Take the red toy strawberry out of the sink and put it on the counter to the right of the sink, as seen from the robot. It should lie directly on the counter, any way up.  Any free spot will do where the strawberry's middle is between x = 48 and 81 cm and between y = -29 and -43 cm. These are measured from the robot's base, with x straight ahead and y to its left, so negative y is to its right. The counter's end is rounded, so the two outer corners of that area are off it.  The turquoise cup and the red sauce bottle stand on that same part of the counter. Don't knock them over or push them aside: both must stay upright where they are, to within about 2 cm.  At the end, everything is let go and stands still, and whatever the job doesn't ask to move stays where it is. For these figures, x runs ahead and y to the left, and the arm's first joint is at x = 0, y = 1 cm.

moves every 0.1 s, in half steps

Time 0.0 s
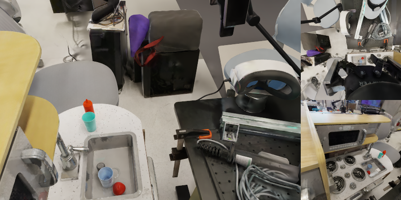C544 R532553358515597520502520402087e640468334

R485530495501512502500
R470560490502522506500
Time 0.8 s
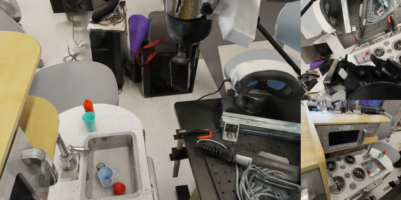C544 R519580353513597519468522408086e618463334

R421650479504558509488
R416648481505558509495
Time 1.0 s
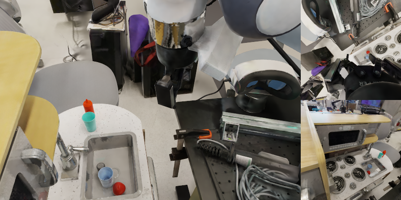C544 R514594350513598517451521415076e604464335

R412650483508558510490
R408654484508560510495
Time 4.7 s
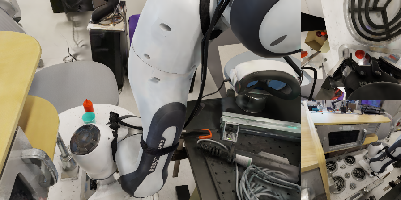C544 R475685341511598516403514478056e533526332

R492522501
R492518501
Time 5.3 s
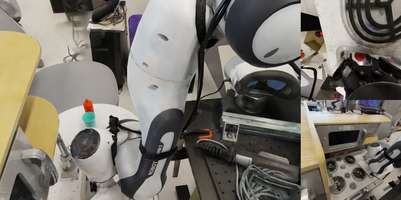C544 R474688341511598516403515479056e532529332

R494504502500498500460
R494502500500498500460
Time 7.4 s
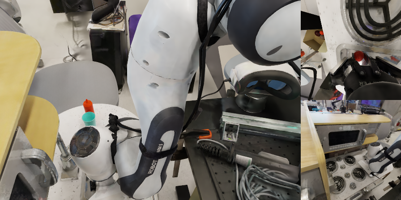C544 R474685341510598517404514478042e533527331

R533388519
R532382528
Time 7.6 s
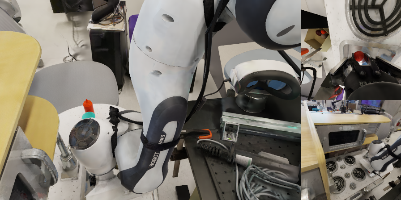C544 R474679343510598517404513478042e534521332

R533384541
R531390548
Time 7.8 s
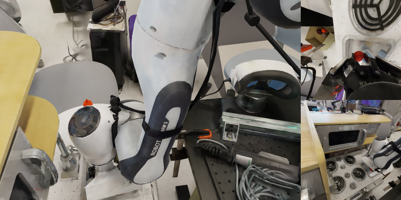C544 R474672346509598518403513477042e536516333

R532418537
R532442522
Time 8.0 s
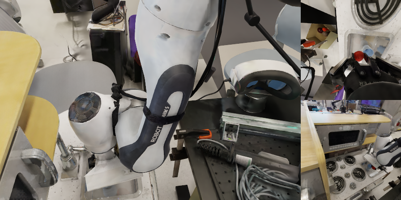C544 R474667350508598518403512477042e538512334

R531464507
R529476497
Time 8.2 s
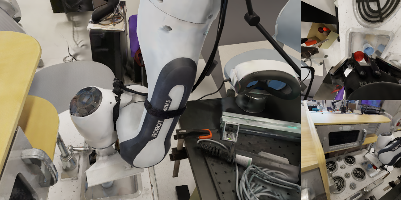C544 R475666350509598517403512478042e538510335

R526480494
R523480493
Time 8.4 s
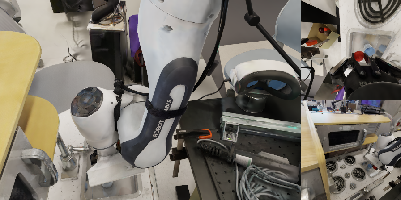C544 R476666350509598517403513478042e539510335

R518480495
R511482496
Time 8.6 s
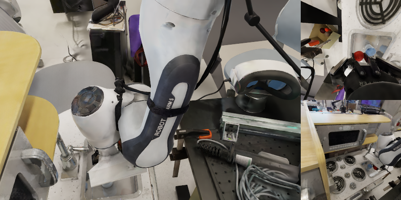C544 R477665350510598517404514478042e539508335

R506488500
R503494501
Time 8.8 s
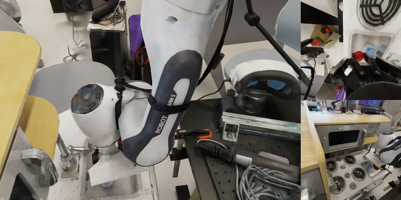C544 R478663349511598517404514478042e540507335

hold
R499506503
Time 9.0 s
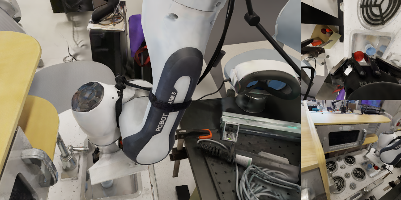C544 R478663350511598516404514478042e540506336

R498506501
R496506500
R496506500
R496506500
R496506501
R496506501
R496506501
R495502547500498500490
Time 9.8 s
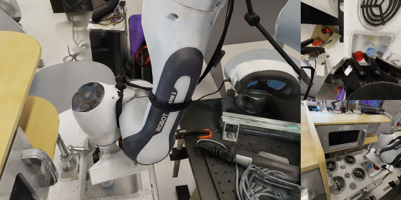C544 R478663350511598516404514478042e540506336

R494500595
R492496638501496502490
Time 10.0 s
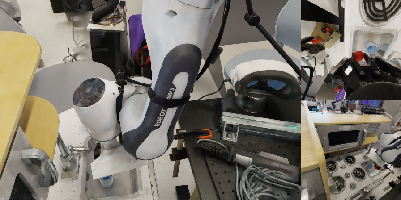C544 R479663355511598516404515477042e540507339

R490494663
R488494668
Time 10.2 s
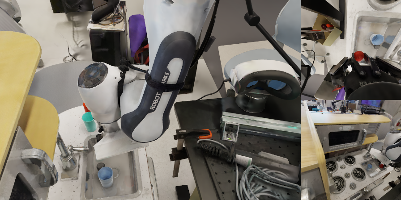C544 R479662368512598516404515477042e541507344

R486494662501494502490
R483498655501494502490
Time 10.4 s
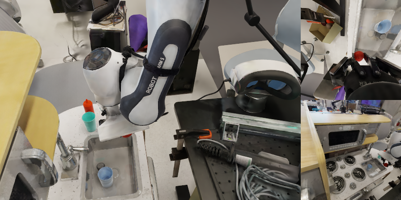C544 R479660381511598516404515476042e542507350

R483502650501494502490
R485522626
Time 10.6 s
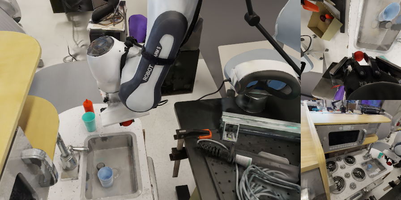C544 R478660392510598516404514475042e542509356

R487538604
R488554563
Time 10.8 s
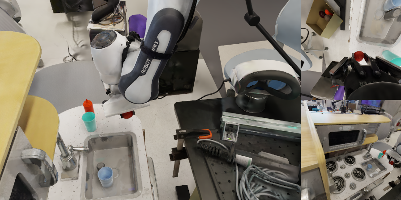C544 R478662400510598516404514475042e542511360

R487562533
R485556510
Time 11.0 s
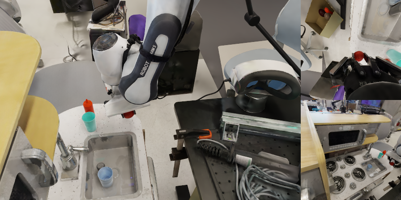C544 R479666403511598516404514475042e542515362

R484548502
R482532503
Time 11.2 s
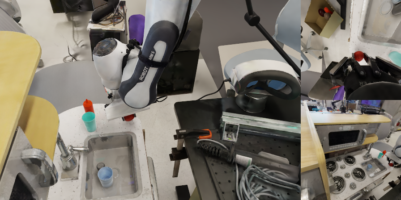C544 R479669403511598516405515474042e541518362

R482522503
R484512504
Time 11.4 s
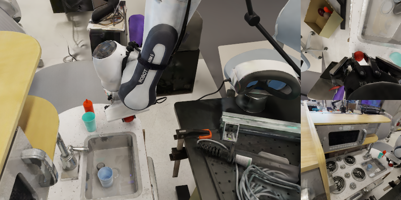C544 R478671403511598516405515474042e540519362

R486506503
R487504501
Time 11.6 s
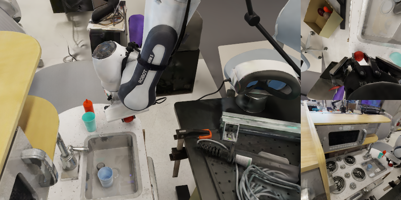C544 R478671403511598516405515474042e540519362

R488504502
R488504502
R490504502
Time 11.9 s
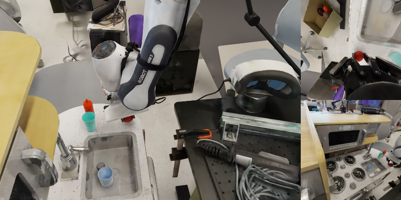C544 R477671403511598516405515474042e540520362

R492504501
R496504500
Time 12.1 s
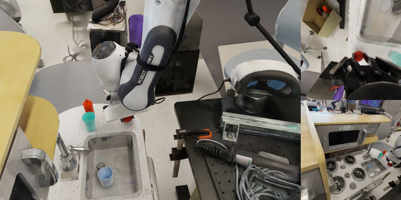C544 R477671403510598516405514474042e540520362

hold
hold
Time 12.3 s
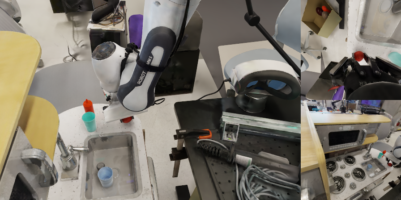C544 R476671403510598516404514474042e540520362

hold
hold
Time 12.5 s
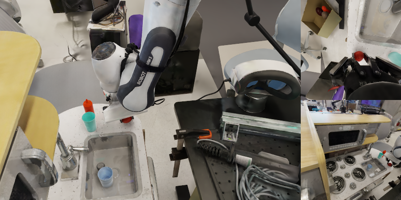C544 R476672403510598516404514474042e540521362

hold
R501498502500500500524
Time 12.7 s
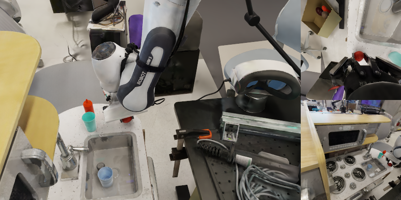C544 R476671403510598517404514474042e539521362

R500498500500500500524
R502498499500500500524
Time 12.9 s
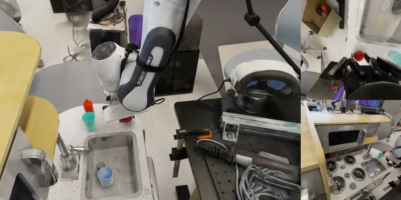C544 R476671403510598517404514474048e539521362

R502498499500500500518
R502498499500500500509
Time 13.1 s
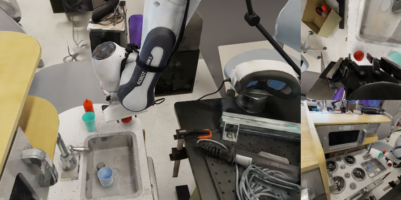C544 R476671403510598517404514474065e539521362

hold
hold
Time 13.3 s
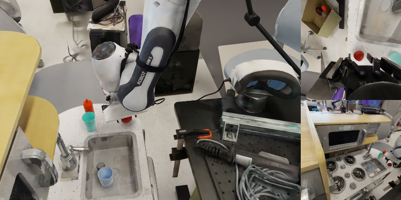C544 R476671403510598517404514474066e539521362

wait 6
R501450497500500500509
R501402497500500500509
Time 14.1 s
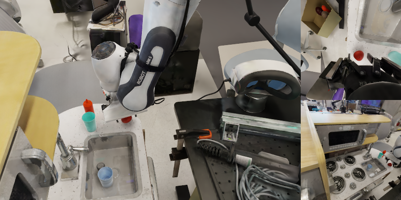C544 R476670403509598517404513474071e540519362

R514358499499500498520
R533326498499500496512
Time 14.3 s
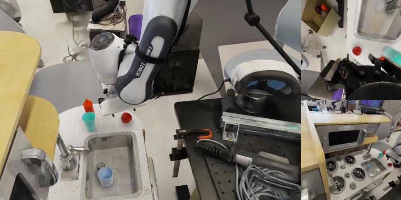C544 R474662404508598517404512474081e542514361

R543362494498500494511
R543408490
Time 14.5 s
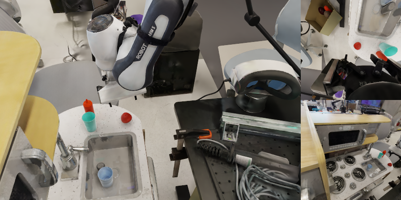C544 R475651405508598518404512474087e545506360

R537458486498502494500
R532488488498502494500
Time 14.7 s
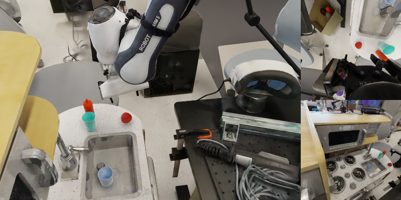C544 R477647404508598517404512474087e547502359

R522500491
R513498495
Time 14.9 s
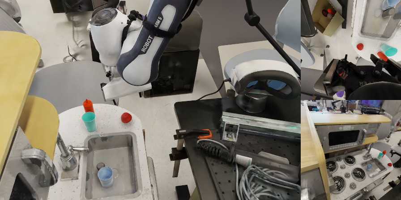C544 R479648403510598517404514474087e548502359

R504492499
R498490501
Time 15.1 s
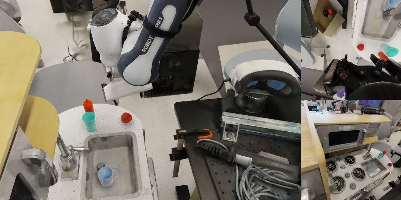C544 R480649403510598517404514474087e548502359

R496490500
R496494500
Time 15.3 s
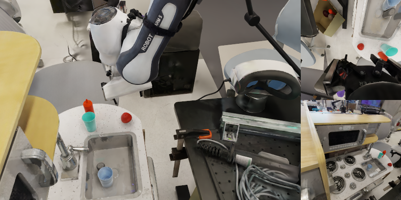C544 R480647403510598517404514474087e548501359

hold
hold
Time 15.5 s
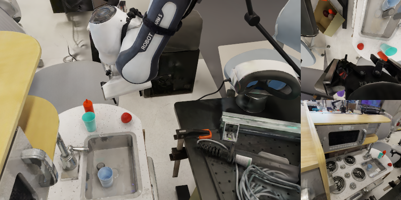C544 R480647403510598517404514474087e548501359

hold
hold
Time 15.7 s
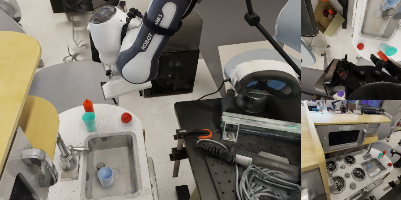C544 R480647403510598517404514474087e548501359

hold
hold
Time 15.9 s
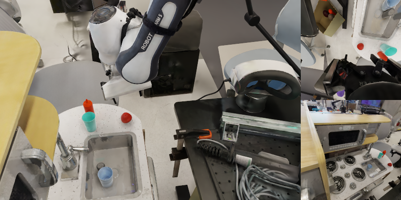C544 R479647403510598517404514474087e548501359

hold
hold
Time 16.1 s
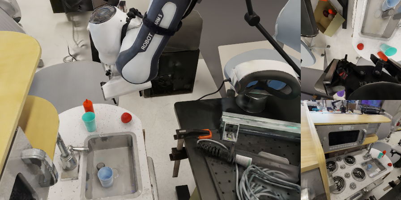C544 R479647403510598517404514474087e548501359

hold
hold
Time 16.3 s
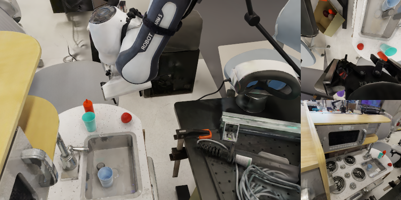C544 R479647403510598517404514474087e548501359

hold
hold
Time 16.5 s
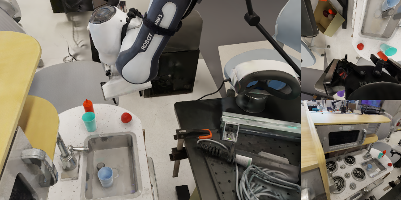C544 R480647403510598517404514474087e548501359

done
